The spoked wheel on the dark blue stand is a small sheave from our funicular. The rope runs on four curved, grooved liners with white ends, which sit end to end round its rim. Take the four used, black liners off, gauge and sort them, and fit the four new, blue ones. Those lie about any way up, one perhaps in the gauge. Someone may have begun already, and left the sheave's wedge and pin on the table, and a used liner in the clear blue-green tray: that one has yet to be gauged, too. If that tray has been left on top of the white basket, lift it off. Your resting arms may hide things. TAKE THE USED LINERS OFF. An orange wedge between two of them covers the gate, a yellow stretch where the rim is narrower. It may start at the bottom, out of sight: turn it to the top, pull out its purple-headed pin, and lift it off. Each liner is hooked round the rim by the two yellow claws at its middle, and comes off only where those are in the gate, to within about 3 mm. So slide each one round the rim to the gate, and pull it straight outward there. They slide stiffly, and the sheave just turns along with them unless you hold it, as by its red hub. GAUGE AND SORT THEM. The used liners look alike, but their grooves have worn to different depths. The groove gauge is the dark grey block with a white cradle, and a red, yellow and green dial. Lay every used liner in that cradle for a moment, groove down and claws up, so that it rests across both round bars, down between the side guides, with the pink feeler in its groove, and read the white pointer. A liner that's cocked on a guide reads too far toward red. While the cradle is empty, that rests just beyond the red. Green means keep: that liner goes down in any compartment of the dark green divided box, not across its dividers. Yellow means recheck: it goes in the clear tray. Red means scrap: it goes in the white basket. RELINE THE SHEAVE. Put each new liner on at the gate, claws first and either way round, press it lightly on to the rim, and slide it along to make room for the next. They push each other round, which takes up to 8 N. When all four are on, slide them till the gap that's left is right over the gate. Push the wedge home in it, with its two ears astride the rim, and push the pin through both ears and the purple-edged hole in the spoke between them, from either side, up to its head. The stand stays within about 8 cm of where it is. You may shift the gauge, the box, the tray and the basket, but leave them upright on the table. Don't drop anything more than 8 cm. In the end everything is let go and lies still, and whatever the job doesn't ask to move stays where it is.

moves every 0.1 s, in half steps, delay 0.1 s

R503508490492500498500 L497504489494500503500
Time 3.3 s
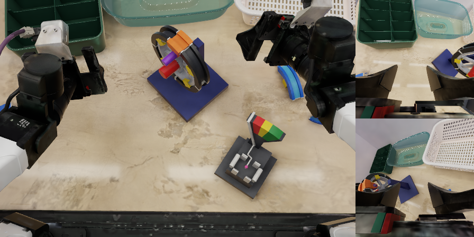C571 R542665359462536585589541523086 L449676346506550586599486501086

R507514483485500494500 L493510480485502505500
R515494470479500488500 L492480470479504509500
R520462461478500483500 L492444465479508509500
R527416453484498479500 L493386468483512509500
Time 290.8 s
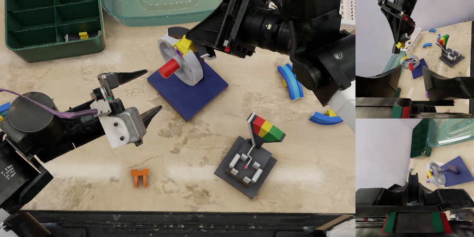C571 R508635340425539553556581519030 L492640317587513547534552422062

R508498463442496533490 L530460513547510543500
R508500463442496533490 L531456514546510540500
R509502461443496531490 L532454512543510537500
R504508465454494524490 L523468509532506528500
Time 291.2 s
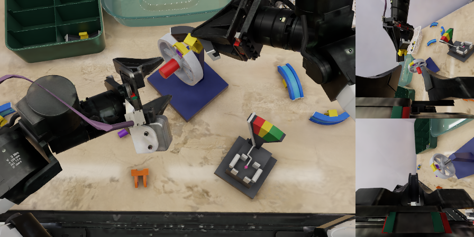C571 R510633339420538547544590501030 L497635319587519545520570431062

R505512464451494525490 L519470507526504519500
R508516463451494525490 L514474504518504513500
R508516466457494522490 L514474504514504508500
R510510467456496523490 L511476502511502504500
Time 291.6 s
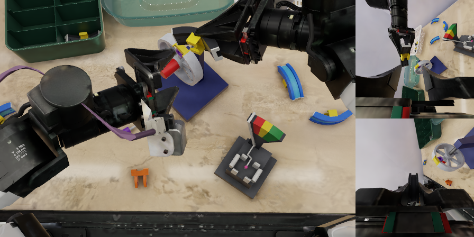C571 R511632337416536541531593481030 L501630320587523544509580441062

R509500464456496528490 L505484499508502502500
R512496463451496532490 L504488498506502501500
R515492462450498534490 L503488499
R511486465465496528490 L503486499
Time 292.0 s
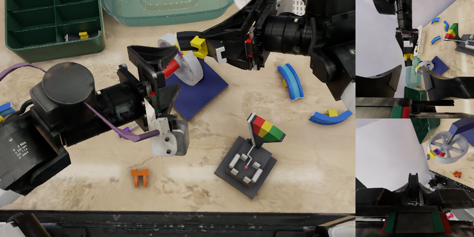C571 R512633336414536536522590463030 L502629320587523544507581442062

R509486464473494523490 L503488499
R511490465476494521490 L503488499
R510494467481494517490 L503492499
R509500468484494512490 L501496498
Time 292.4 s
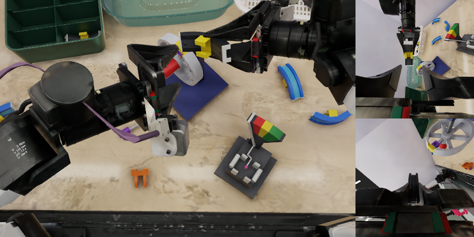C571 R514633335411531533510585448030 L502628320587522544507582444062

R508500470491494508490
R505500471494492506490
R507500472497492505490
R504500472497492505490
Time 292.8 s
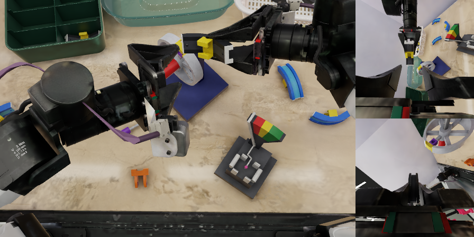C571 R514633334410531532508582444030 L503628320587522544507583444062

R506500473497492505490
R504500472497492505490
R504500472498492503490
R504500477498494503490
